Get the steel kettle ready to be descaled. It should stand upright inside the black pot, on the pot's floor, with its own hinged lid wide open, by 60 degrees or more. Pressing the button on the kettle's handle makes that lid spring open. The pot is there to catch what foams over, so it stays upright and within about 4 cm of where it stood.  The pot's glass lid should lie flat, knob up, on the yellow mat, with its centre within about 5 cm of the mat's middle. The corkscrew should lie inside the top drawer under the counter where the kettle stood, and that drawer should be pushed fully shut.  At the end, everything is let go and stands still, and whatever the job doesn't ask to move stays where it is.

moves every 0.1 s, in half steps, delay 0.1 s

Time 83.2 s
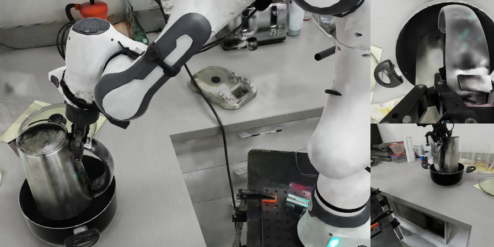C542 R431693434478597499504500400039e548573424

R497556486
R498546484
R500536486
R500530486
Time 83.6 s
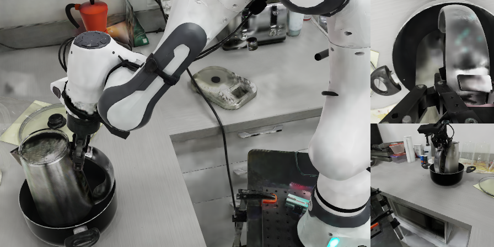C542 R431699434478597499504500400039e545575426

R500530486
R501530484
R501526484
R502520482
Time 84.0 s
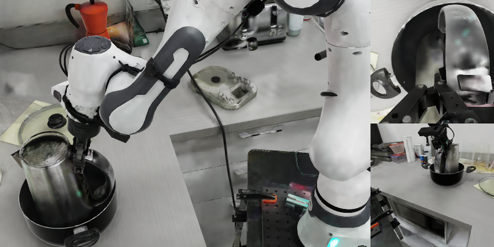C542 R431701434478597499504500400039e544576427

R501516484
R501512484
R503512485
R503512485
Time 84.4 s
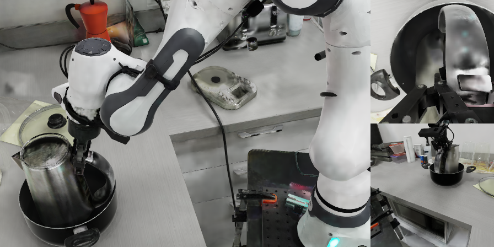C542 R431702434477597499504500400039e543576428

R504512486
R505508489
R503504495
hold
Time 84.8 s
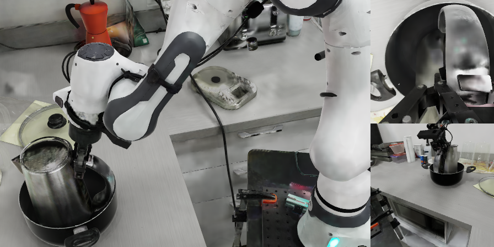C542 R431703431476597498504499400039e543576427

hold
hold
hold
R502498501500500500527
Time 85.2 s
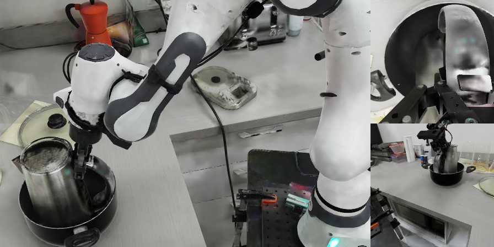C542 R431703432476597499504500400039e543576427

R500498500500500500527
R500498500500500500527
R507504497499498497520
R515518496497498493511
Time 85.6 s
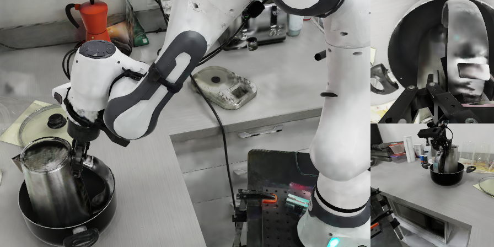C542 R429700433473596500504501400064e544576427

R517524492497498493500
R517526492496498492500
R514524493497498493500
R508518496
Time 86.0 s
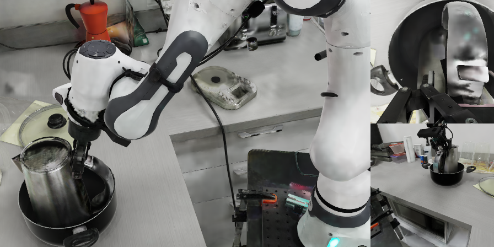C542 R431702432475597499504501400066e544576427

R502510497
hold
hold
R498496503
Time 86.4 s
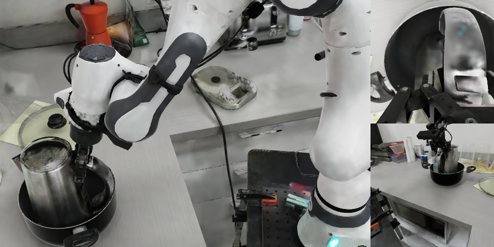C542 R432703431476597498504500400066e543576427

R505468503
R511440505
R520408506
R531386508
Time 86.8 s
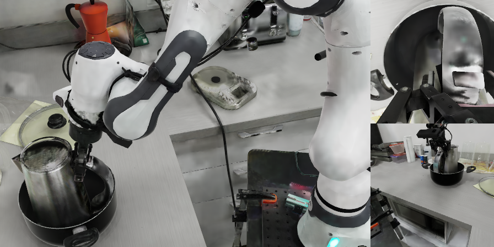C542 R431699431476597497505498400066e546574425

R553392506501502520500
R568410502502502533500
R574444508505504532500
R580466517510504533500
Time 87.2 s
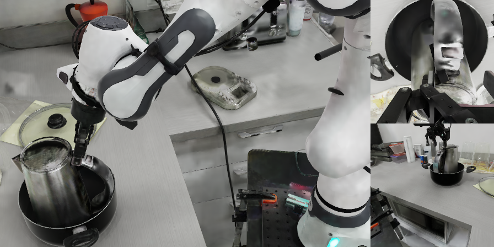C542 R435685429465593492507494400066e555569416

R568478521511506527500
R561478521511506531500
R552478520511506527500
R541482518510504518460
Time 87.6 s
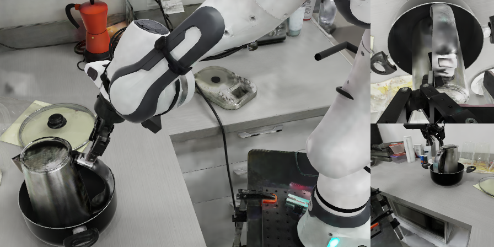C542 R442684429453588493506495400066e562566406

R530484520509504511460
R520486520508504506460
R516488520507506504460
R514490519507506504460
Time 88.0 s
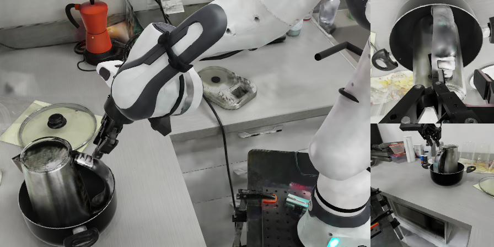C542 R444683429450586494507497400033e564565403

R514490519507506504467
R513492513505504503476
R509492508503504502486
R505494503
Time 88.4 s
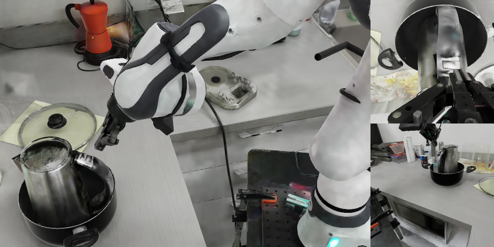C542 R445682432449586497505499400000e566565402

hold
hold
hold
R497504501
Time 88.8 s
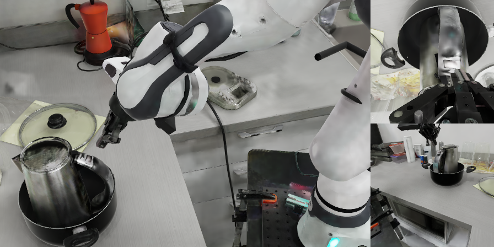C542 R446681432448586498504500400000e567565401

R497502501
R498502499
R497502498
R497502498
R497502498
R497502498
R497502498
R497502498
R497502498
R497502498
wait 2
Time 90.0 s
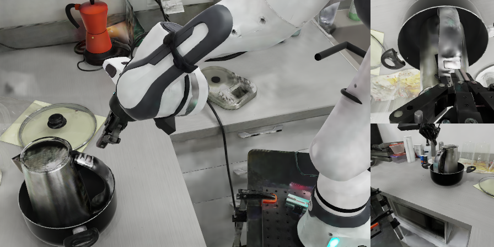C542 R446682432448586498504500400000e566565401

hold
hold
hold
hold
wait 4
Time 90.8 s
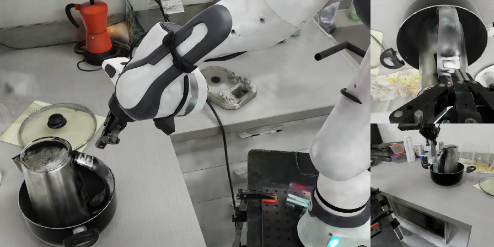C542 R445682431448586497504499400000e566565402

hold
R489516502
R479530503501500503500
R470544502499498504500
R464554500498498506500
R467548500498498506500
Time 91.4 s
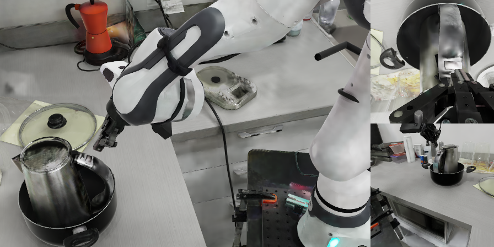C542 R443686431447585498503500400000e561566406

R469540499
R477530499
R479522498
R484518499
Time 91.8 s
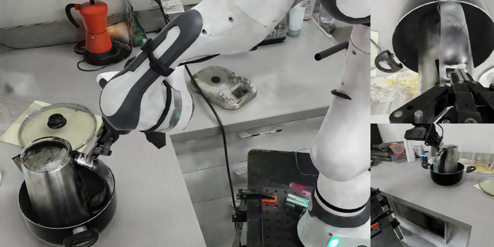C542 R439691431446584498503499400000e555568412

R487516498
R491512499
R494508498
R497506498
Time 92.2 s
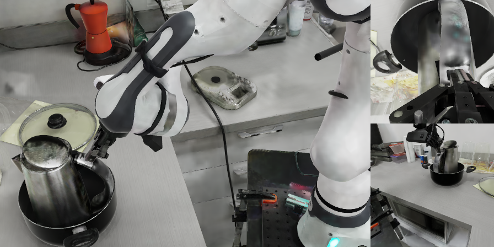C542 R438692431445584498503499400000e553569414

R497506498
R497506498
R497506498
R497506498
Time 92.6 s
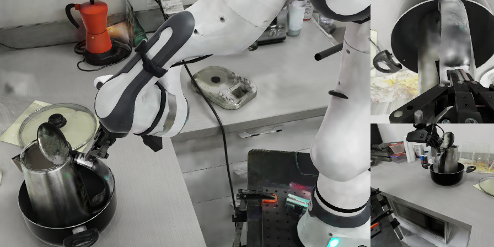C542 R438692431445584498503500400000e552569414

R497506498
R497506498
R498506499
R501506498
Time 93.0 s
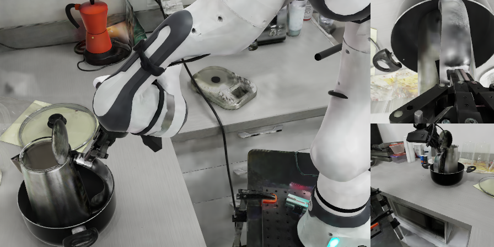C542 R437692431445583498504500400000e552569415

R503506499
R503506499
R504506498
R520484499
R536462500
R561436502499498497540
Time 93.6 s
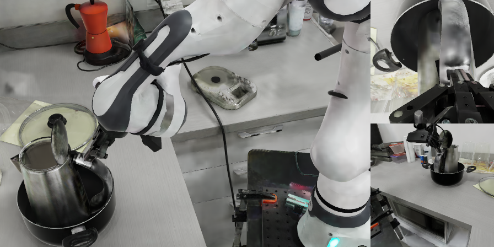C542 R437692431445583498504500400000e554569413

R588408505499500497540
R618388511501502498540
R643378513502504497540
R643394513504506498540
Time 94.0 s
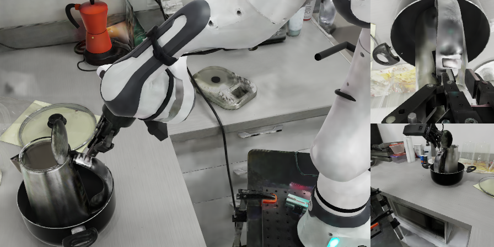C542 R445679431444583494508498400035e567566401

R634414512505508496540
R607448508503510495540
R582474506502508494531
R560492506502508494521
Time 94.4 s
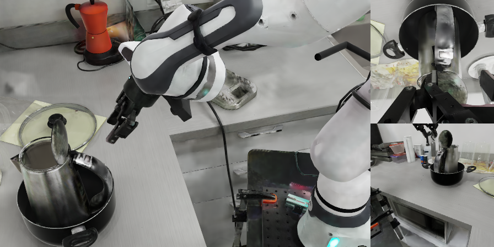C542 R455670431443582496508500400072e580566389

R548500510500508493512
R541502510499508494500
R538502508499506494500
R532498509501506496500
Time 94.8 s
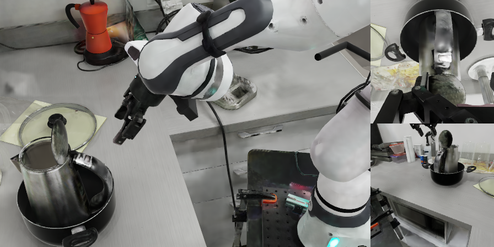C542 R458671432445583496506499400080e583566386

R523492505
R512488503
R505490503
R501494503
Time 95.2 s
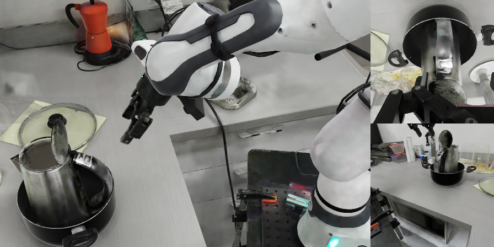C542 R461670432445584497504500400080e585567384

hold
R496504502
R494504501
R494504501
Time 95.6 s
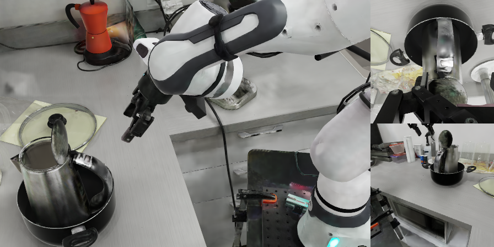C542 R461670432445584498504500400080e586567383

R494504498
R494504498
R494504498
R494502498
R493502500
R494498501
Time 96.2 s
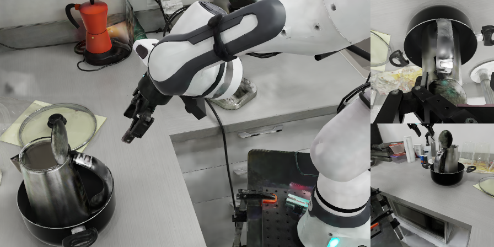C542 R461670432446584497504500400080e586567383

R493498503
R493496503
R496498502
hold
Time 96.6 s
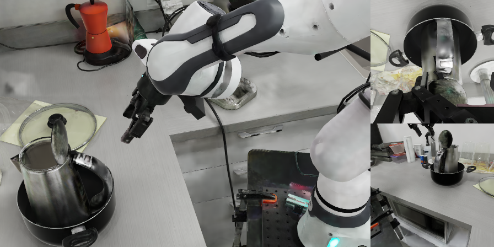C542 R460670432446584497504499400080e585567383

hold
hold
hold
hold
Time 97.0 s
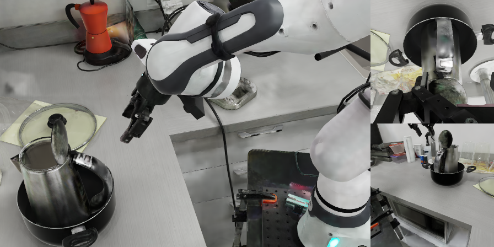C542 R460670432446584497504499400080e585567384

hold
hold
hold
hold
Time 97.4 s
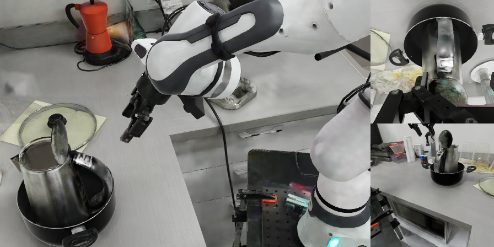C542 R460670432445584497505500400080e585567384

hold
hold
hold
hold
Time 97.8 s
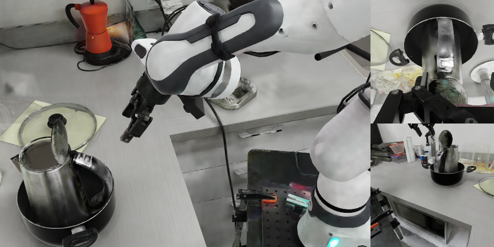C542 R460670432445584497505500400080e585567384

done
